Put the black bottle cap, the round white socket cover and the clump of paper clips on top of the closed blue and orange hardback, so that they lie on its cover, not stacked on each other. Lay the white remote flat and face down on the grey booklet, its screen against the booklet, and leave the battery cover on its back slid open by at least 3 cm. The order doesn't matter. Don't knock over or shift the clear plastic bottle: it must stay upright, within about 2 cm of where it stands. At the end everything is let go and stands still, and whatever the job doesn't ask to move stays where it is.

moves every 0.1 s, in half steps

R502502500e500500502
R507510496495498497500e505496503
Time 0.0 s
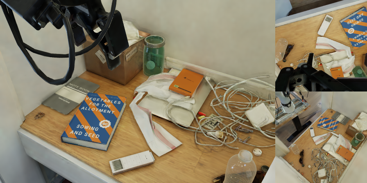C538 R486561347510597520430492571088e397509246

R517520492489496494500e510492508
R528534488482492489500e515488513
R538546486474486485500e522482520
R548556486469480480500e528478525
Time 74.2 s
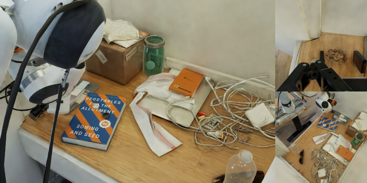C538 R412666422446581523540501592054e466531332

R502496498500500500460
R499496496500500500460
R499496496500500500460
R499498496500500500461
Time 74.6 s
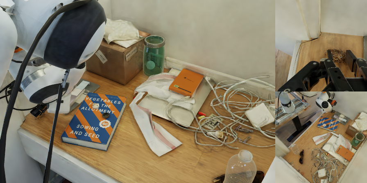C538 R412666422446581523540501592030e467531332

R499498496500500500471
R499500494500500498481
R499500494500498498490
R499500496500500498490
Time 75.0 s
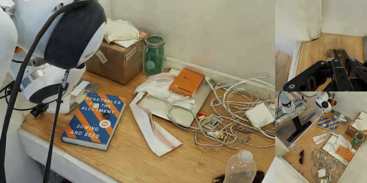C538 R412665422446581523540501592010e467531332

R501500496500500498490
hold
hold
hold
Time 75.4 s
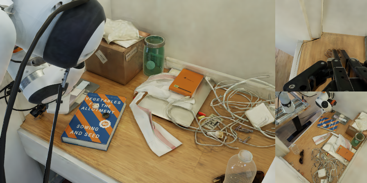C538 R412665422446581523540501592010e466530332

hold
R500476502
R501452504
R506426499
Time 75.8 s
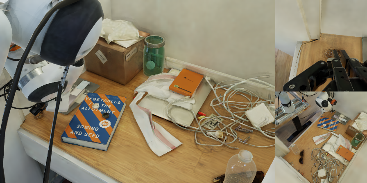C538 R412663423447581524540499591010e466528330

R513410491
R538420474
R558434464
R574458454
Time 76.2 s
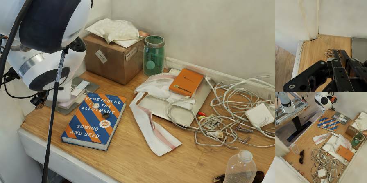C538 R418652421448582524541499591010e464521323

R580474453
R580484453499496506490
R579486457501494506490
R577484460503494505490
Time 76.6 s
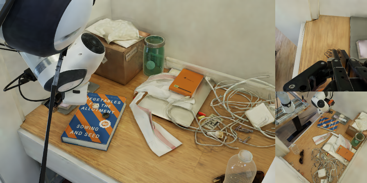C538 R432651414448582523542501591010e467517315

R576482464503494505490
R576480464503492504490
R576480464503492504490
R578482464505492503490
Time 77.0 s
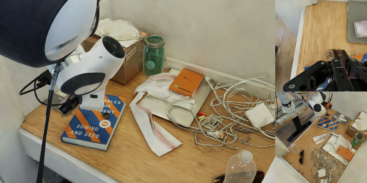C538 R444650408448582523543502590010e469516309

R578484464505492503490
R556486474505492503490
R549498478502492502490
R542506483502492502490
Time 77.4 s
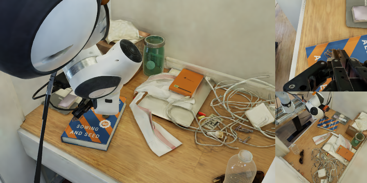C538 R453649404448582524543501590010e470515305

R540510486502490502490
R527504494505490503490
R517510503505492505490
R508514509505492505490
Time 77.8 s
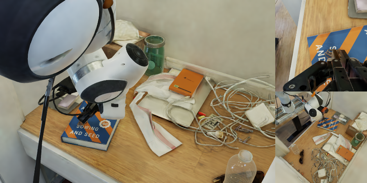C538 R458652400449583523543502590010e471515305

R502520512505492505490
R499522515506492507490
R497522517507492507490
R498522521507494505490
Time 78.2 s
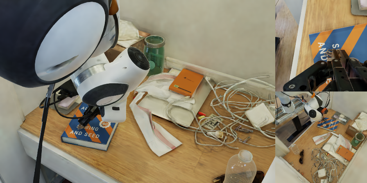C538 R458654399448583522542503591010e472516305

R500524522507494505490
R503526524509494502490
R503522526509494502490
R501518526509494502490
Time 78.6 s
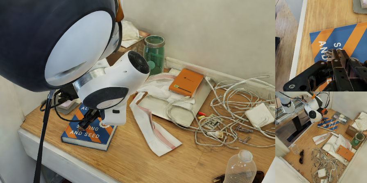C538 R458656398448583521542503591010e473517305

R501514526507494503490
R503510526507494503490
R503508526507494503490
R503508526507496503490
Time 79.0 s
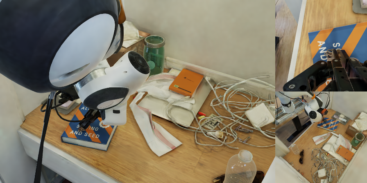C538 R458656399448582522541502591010e474518306

R502508522507496505490
R501508514505498503490
R500504508
hold
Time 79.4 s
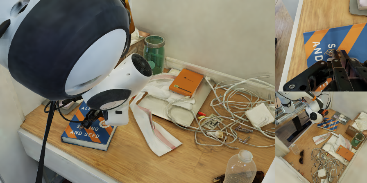C538 R458658402446581523540501592010e476521307

hold
R500496498
R499496496
R499496496
R499496496
R499496496
R499496496
R499496496
R499496496
R499496496500500500536
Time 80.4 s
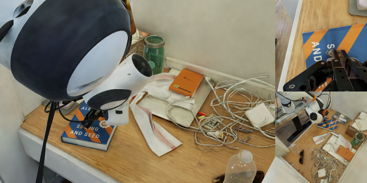C538 R459658402446581523540500592011e477521307

R499496496500500500536
R497496496500500500534
R497496496500500500524
R509478492500500500516
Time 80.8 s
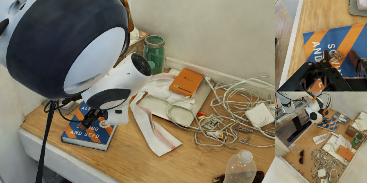C538 R458657402446581523540500592044e476520307

R522458489500500500506
R530434486496500493513
R531414481493498487513
R524404479487498478527
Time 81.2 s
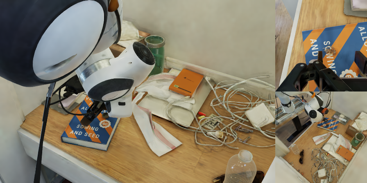C538 R463649402450583523539498592060e470515304

R516398478482500473517
R512408477482502473527
R509420476482502473518
R507450476486502480508
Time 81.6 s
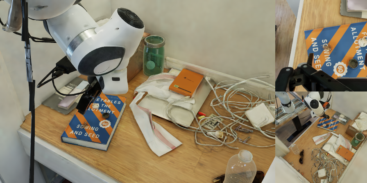C538 R464636401461590519539498592088e455505302

R506474480490502490500
R505494483491502496500
R506502489494502501500
R505504493494502501500
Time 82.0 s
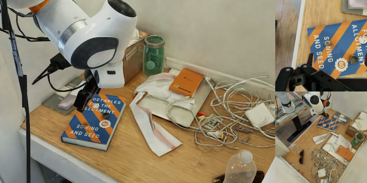C538 R464633399465592517539498592088e449503301

R505502495
R505502497
R506500499
R504500501
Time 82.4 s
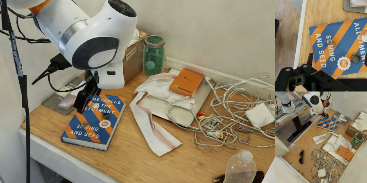C538 R464634398465593515540500592088e449503301

R503498505
R501498506
R501500506
R499500504
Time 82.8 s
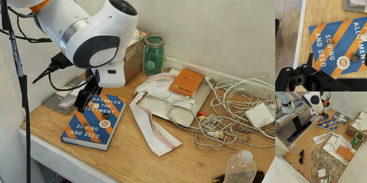C538 R465633399465593515540500592088e450503301

R499502504
hold
hold
hold
